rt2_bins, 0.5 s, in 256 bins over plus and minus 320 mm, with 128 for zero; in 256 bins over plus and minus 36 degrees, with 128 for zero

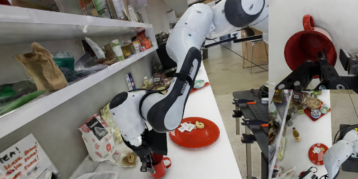R 583 402 74, 1 -16 -99, -19 97 -16, 30. Camera 346 746 537, 48 -83 -29, -87 -40 -31

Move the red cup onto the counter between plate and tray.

0 128 128 126 128 128 128 255
